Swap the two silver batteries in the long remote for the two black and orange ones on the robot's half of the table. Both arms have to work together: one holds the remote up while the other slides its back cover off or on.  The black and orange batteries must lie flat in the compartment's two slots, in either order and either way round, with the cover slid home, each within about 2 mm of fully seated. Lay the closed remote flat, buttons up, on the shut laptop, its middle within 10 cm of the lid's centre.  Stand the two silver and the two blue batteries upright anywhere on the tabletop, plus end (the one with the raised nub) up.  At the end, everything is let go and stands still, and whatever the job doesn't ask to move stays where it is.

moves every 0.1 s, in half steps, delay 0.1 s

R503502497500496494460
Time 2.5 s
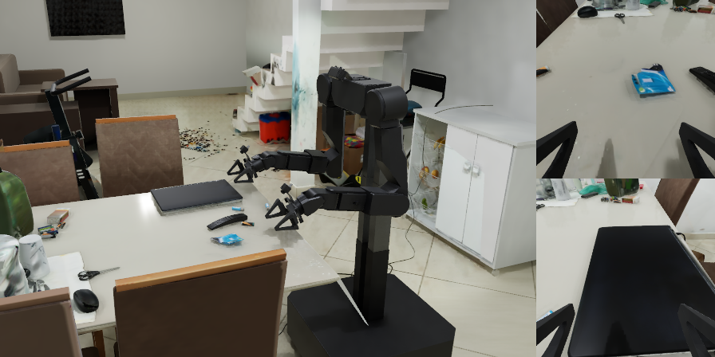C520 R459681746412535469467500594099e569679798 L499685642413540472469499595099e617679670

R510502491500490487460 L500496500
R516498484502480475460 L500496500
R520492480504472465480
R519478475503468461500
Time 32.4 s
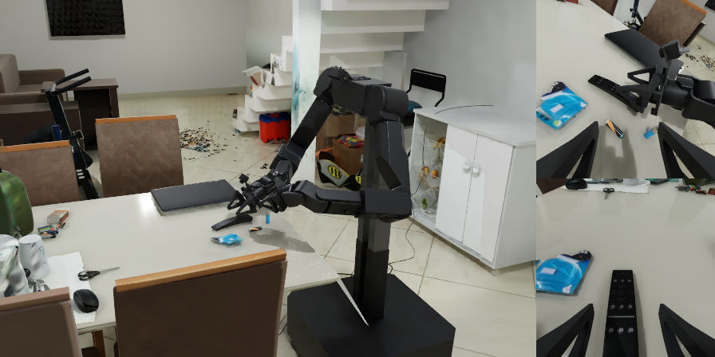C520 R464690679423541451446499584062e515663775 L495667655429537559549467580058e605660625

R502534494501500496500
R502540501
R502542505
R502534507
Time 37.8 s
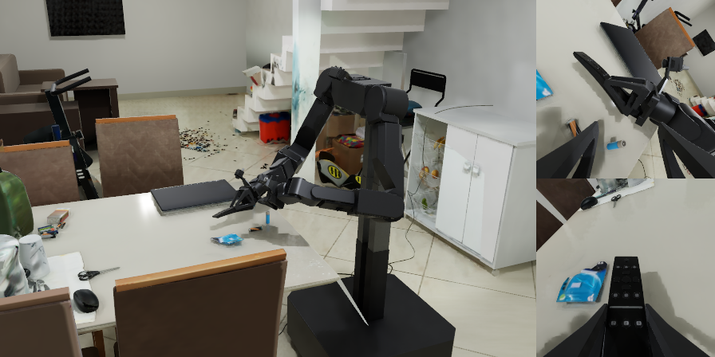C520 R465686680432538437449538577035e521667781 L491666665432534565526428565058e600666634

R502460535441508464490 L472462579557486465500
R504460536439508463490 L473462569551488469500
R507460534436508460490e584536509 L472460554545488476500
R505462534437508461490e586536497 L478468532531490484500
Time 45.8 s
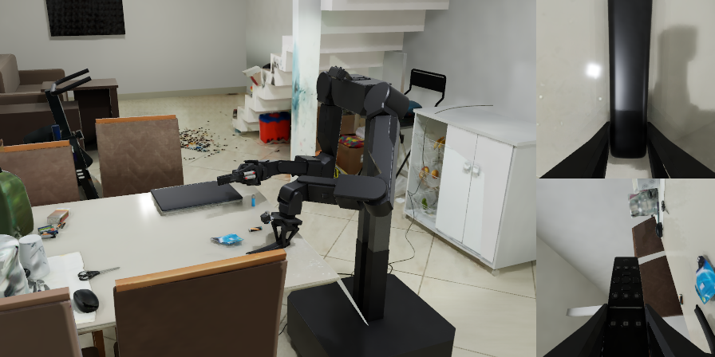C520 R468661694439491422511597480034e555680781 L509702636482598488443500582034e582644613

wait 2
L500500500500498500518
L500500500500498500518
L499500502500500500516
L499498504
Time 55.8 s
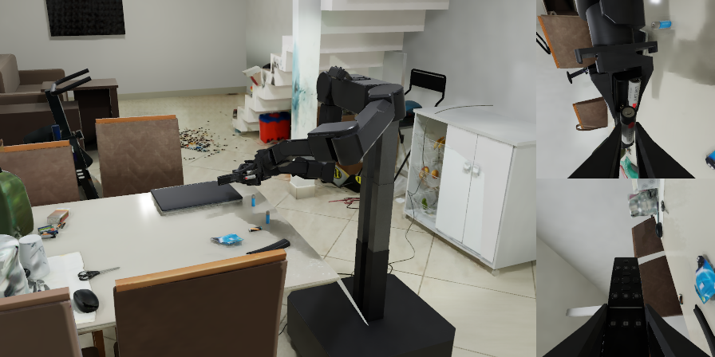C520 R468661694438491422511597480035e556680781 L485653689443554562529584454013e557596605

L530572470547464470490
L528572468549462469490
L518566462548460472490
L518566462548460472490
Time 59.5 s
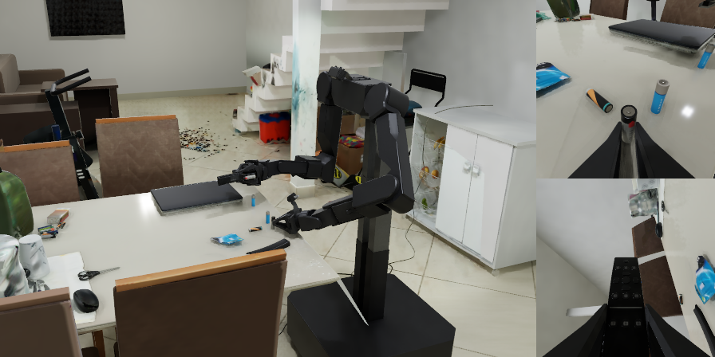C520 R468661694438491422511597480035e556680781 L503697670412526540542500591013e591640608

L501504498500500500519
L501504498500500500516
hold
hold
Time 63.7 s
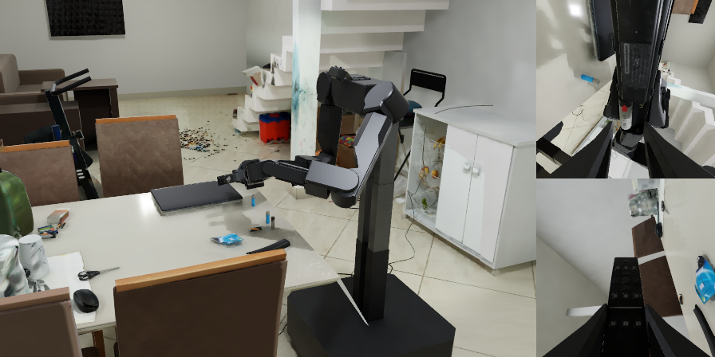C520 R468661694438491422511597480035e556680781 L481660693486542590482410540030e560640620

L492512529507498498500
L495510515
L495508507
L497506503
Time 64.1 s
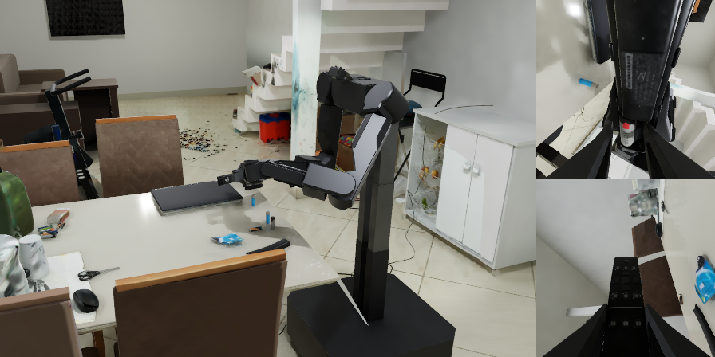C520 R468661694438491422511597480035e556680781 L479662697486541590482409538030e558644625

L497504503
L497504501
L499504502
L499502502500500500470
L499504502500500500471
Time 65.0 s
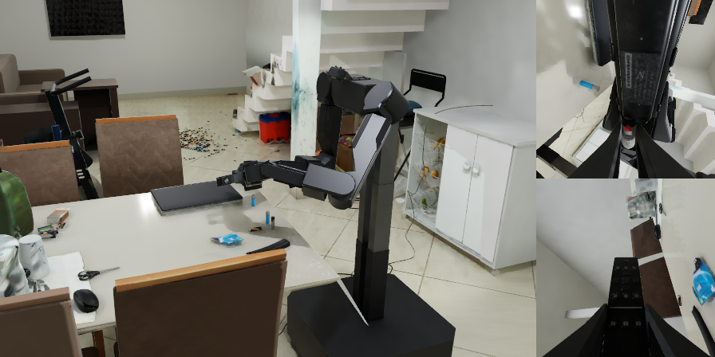C520 R468662694438492422512597481035e556680781 L479663697485541590481410538013e558644625

L504498499
L508496494
L515490482
L521486471e524504485
L526478456e531500477
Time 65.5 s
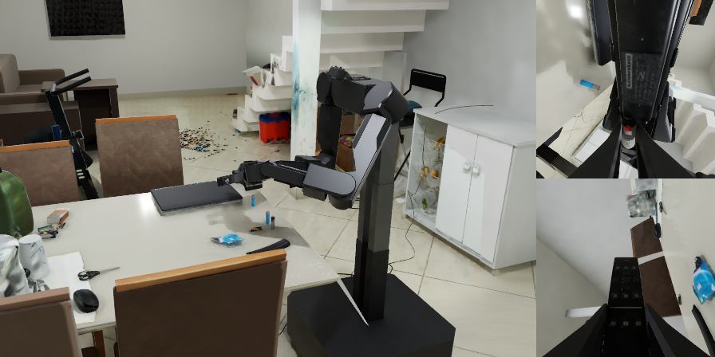C520 R468662694439492421511597481035e556680781 L480662696485541590480410538013e559644624

R496500505 L528472451
R496500505 L520472456
R496500505 L515472465
L509480482
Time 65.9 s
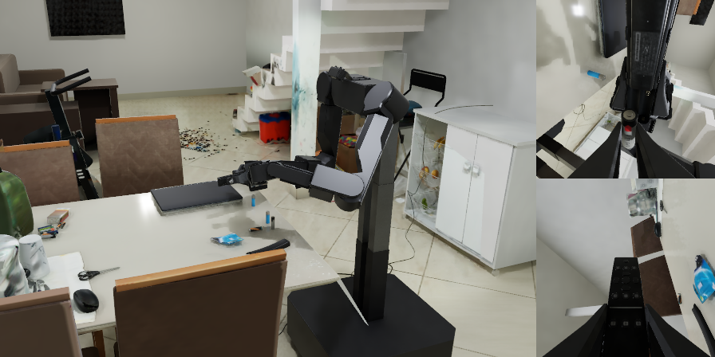C520 R468662694439492421511597481035e556680781 L484660688485542590480410538013e564644621

L505486491
L502488494
L502488494
L503488497
L501488496
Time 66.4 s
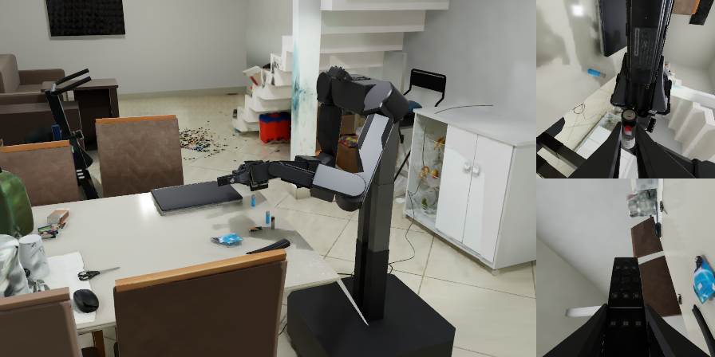C520 R468662694438492422511597481035e556680781 L484659687485541590480410538013e565643620

L501492496
L499494496
L499494497
L498496499
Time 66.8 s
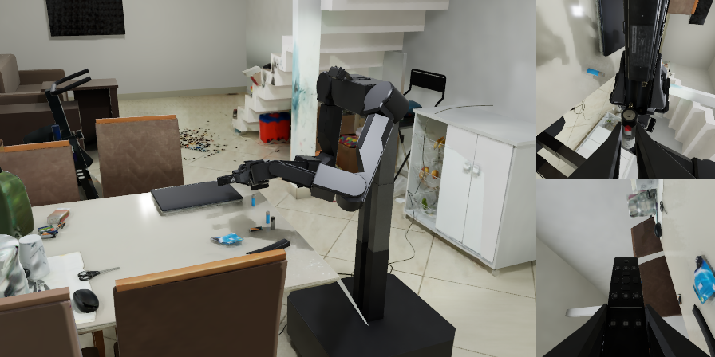C520 R468662694438491422511597481035e556680781 L485658687485541590481410538013e566643619

hold
L503504499496498505490
L504510499490496509490
L511528498473488522490
L520546498463482533490
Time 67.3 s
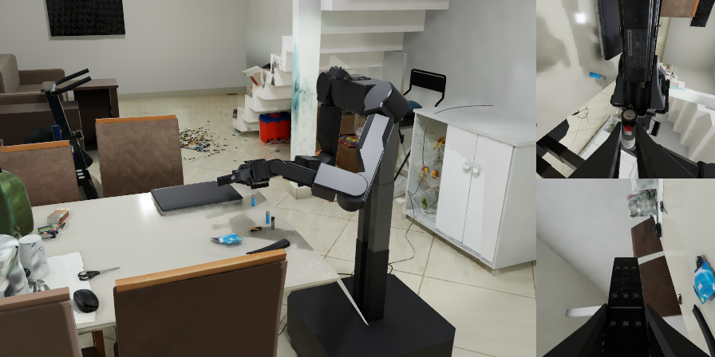C520 R468662694438491422511597481035e556680781 L484658685478546586485411543013e568643618

L538556507457482538490
L539562516452480540490
L539554529454484541490
L536550536456486540490
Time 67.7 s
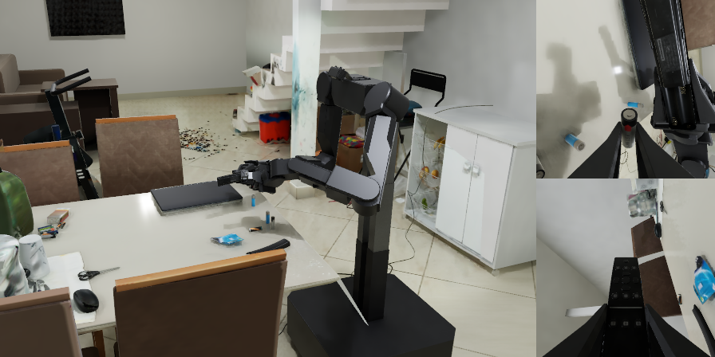C520 R468662694438491422511597481035e556680781 L485669683447560560499429571013e577646616

L530550540457484538490e522544533
L531554545458484536490e514552545
L527558563459482538490
L525560574456484540490
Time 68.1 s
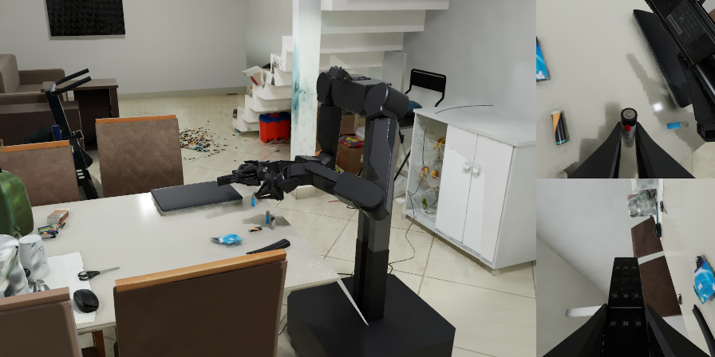C520 R468662694438491422511597481035e556680781 L488677683420555524501461592013e581653622

L521566579458484536490
L515578571456480533490
L512592555465484521490
L512594543473488511490
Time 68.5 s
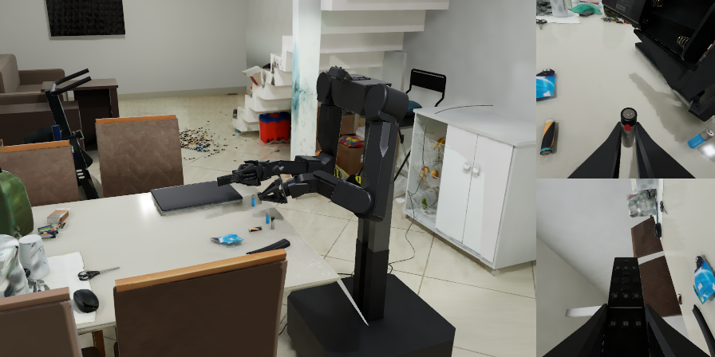C520 R468662694438491422511597481035e556680781 L490684695405530498495490599013e578665638

L507576517482492504490
L506566508490496499490
L503542503e518514521
L503532503e516512516
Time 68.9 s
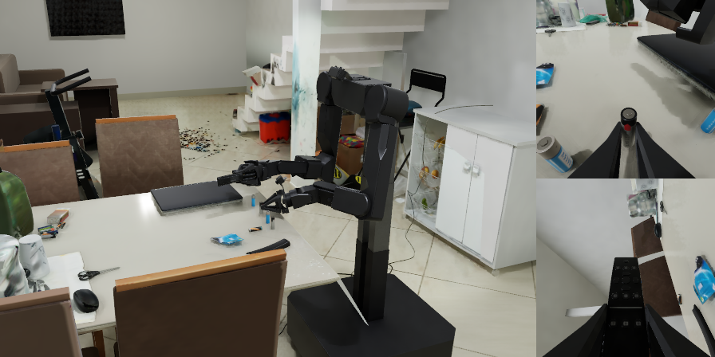C520 R468662694438491422511597481035e556680781 L491695699403524491491500600013e580670647

L504518501
L501512504
L501508504
L501508504
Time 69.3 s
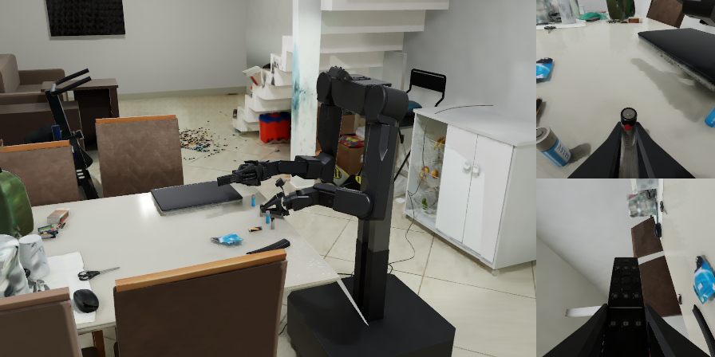C520 R468662694438491422511597481035e556680781 L491697699404525491490500600013e581671648

L501510504
L501510504
L501508503
L503508503
L504508501
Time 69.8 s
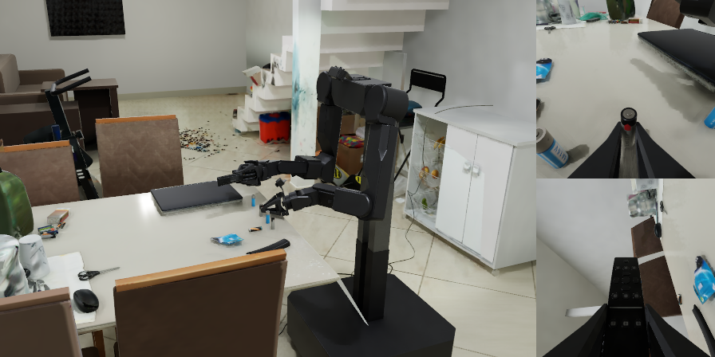C520 R468662694438491422511597481035e556680781 L491697699403524490490500600013e581671648

L504508501
L504508501
L504506499
L504506499
L503506499
L503504499
L503504499
L503504499
L501504498
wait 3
R503498497 L500502500501500498519
R504498495 L500502500501500498519
R505494491 L506498500500500500516
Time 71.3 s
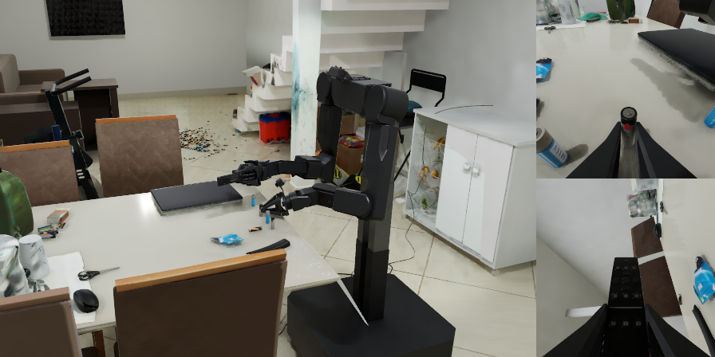C520 R468661694438491422511597481035e555680781 L491698699404526490490501599021e581671649

R509494486e490498505 L507476505
R510492484e487498508 L521460507503502503500
R512490483 L538450507
R506490489 L548426502510502491516
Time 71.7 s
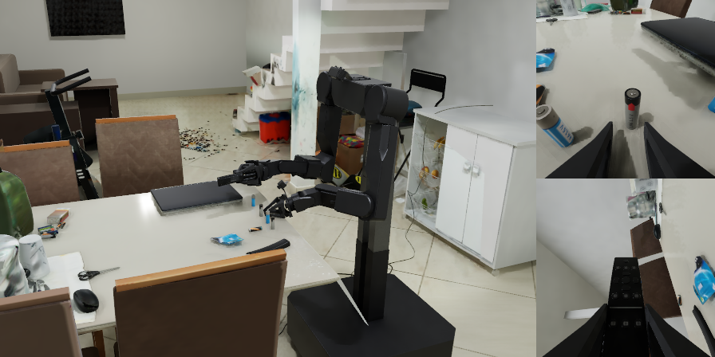C520 R469661693437492422511598481035e554680782 L495699698405529488489502599030e582671648

R505494491 L547416498515500476516
R505496491 L532388488523500470510
R505498491e486496510 L511370474526498463500e424444439
R503496492e485496512 L484374456527496459500e421432436
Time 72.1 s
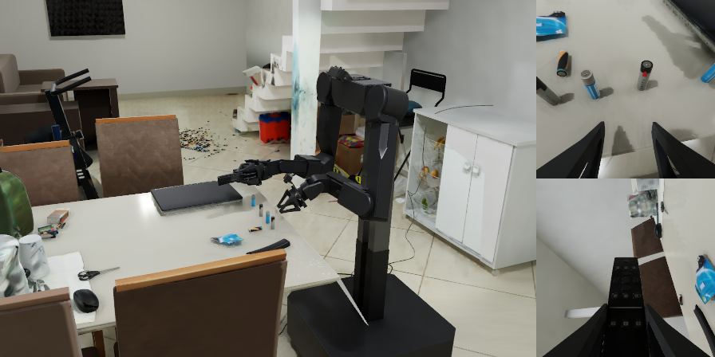C520 R469660693438492422511597480035e554680782 L509693695420558488484498599046e580667640

L476404447533494450500
L448436426526492452500
L424454416521490459500
L406488407517488459500
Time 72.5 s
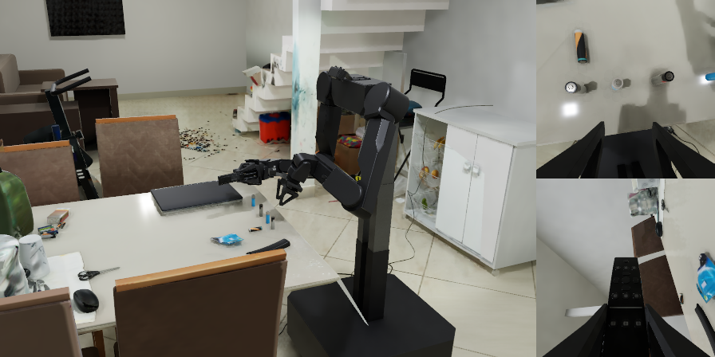C520 R469660692438492422511598481035e552679784 L507684686454589503477485596046e567654629

L395520401514486454500
L399530403509484463500e444444484
Re489496513 L408530419506486472500e437442492
Re489496513 L436520448498494487500
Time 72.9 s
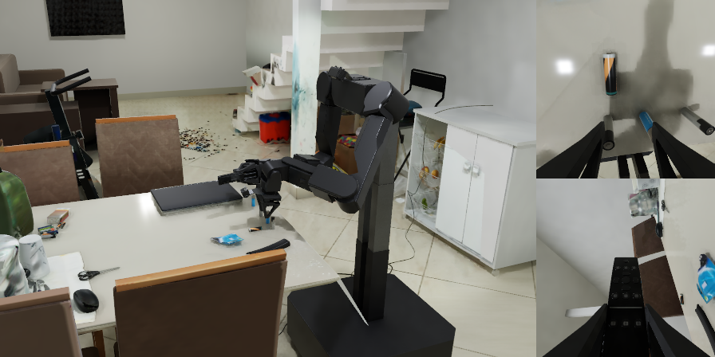C520 R469660692438491422511597480035e552679784 L493691671487598514466483592046e561646625

L459522473498496495500
L479510495
L482498502e480476495
L485488505e482474490
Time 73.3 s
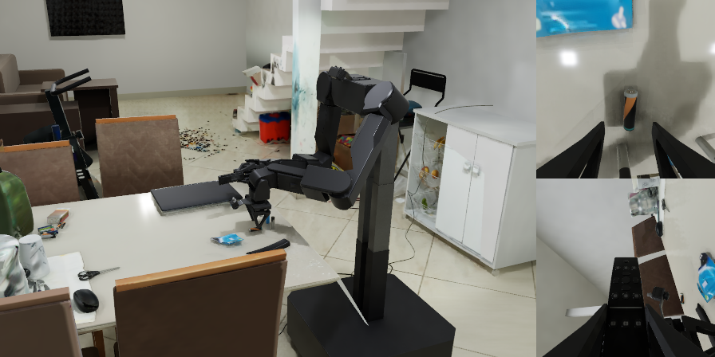C520 R469660692438491422511597481035e551679785 L487697666493599514462484591046e556643625

L487482495494504506500
L475468487497500509500
L478470490497500508500
L479472493497500508500
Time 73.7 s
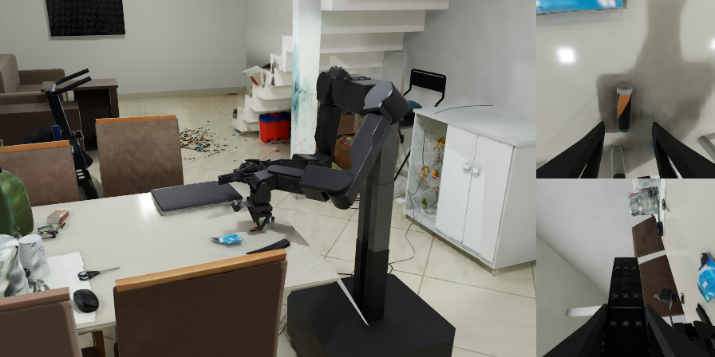C520 R469660692438491422511597481035e551679785 L489699668495599514463485592046e555642625

L477472492497500509500
L484478497497502508500
L494488500
L497494501
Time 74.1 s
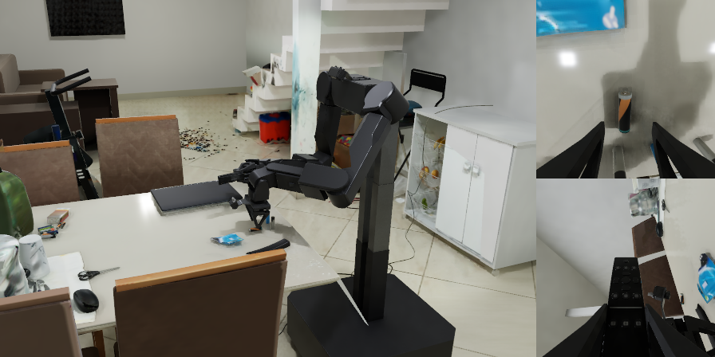C520 R469660692438491422511598481035e551679785 L486697666492599513463485592046e554640625

L497494503
L497494501
L497496501
hold
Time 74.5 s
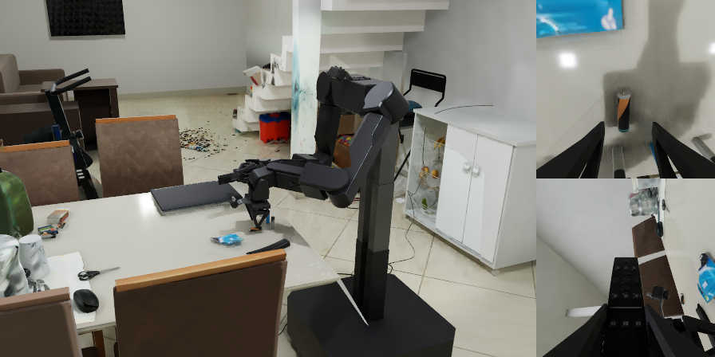C520 R469660692438491422511597481035e551679785 L486696666491599513463485592046e554640625

hold
hold
L500506500
L501510498
L501520498
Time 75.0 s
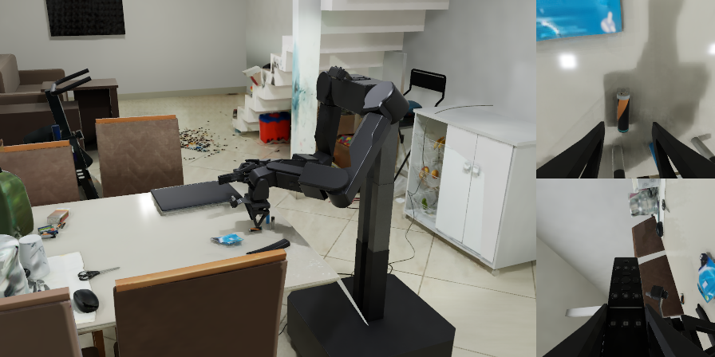C520 R469660692438491422511597481035e551679785 L486696666491599513464485592046e554640625

L501530496e496496499
L504536495e496496501
L508540490498500493500
L502526488
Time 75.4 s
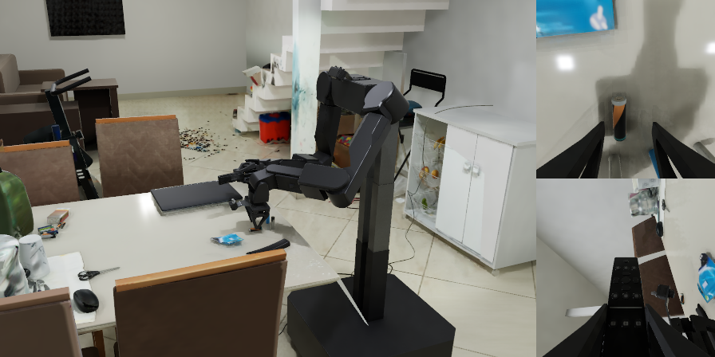C520 R469660692438491422511597481035e551679785 L485699667490599514465483592046e554640625

L505522491
L505516498
L506514500
L506514500
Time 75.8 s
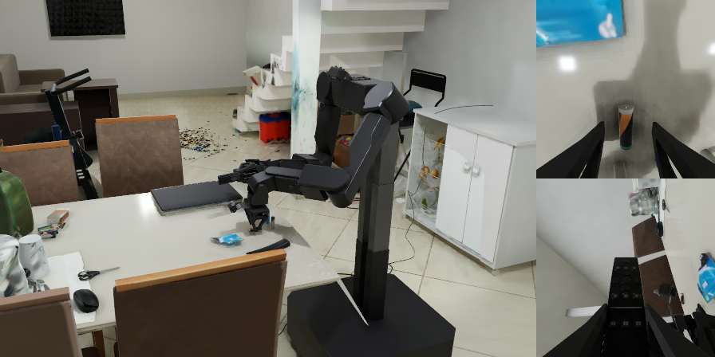C520 R469660692438491422511597481035e551679785 L485701666490599513465484592046e554640625

L506514500
L506514500
L504510499
L502506501501500498460
L502504501500500500460
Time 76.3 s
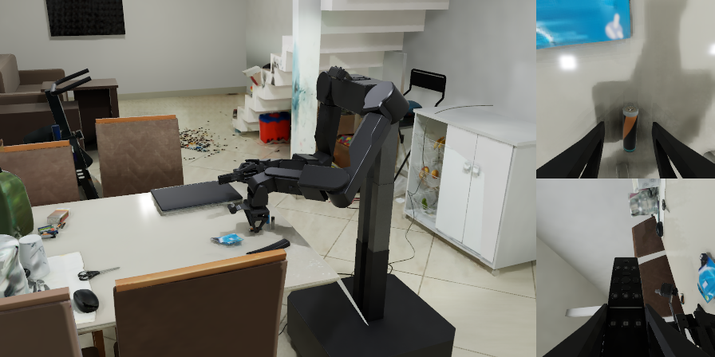C520 R469660692438491422511597481035e551679785 L485701665491599513464485592039e554640625

L502502501500498500468
L504502501500500500489
L503502503500502500489
L503502503500500500489
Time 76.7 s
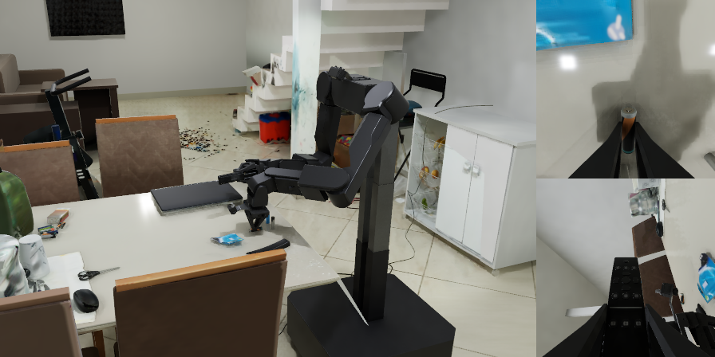C520 R469660692438491422511597481035e551679785 L485702665491599513463485592012e554640625

L503502503
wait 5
L502492501
L501484503
L497462508509500505490
L493444513515498512490
